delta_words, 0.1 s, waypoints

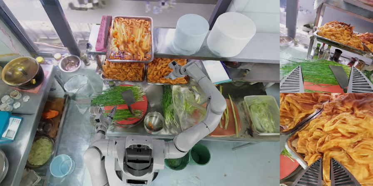R 253 1198 794, -32 87 38, 77 0 64, 20. L -227 1231 509, 6 38 92, 95 -30 6, 119. Camera 1602, 2 89 46, 100 -2 0

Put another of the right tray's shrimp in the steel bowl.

R up 20 tipaway 0 close 1
